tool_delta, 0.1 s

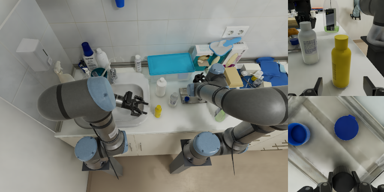R 406 982 586, 0 100 0, 68 0 73, 33. L 8 934 470, 93 34 -12, -13 0 -99, 67. Camera 1015, -1 85 52, 100 1 0

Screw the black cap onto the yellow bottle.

R520457443500500500467 L500500500500500500501
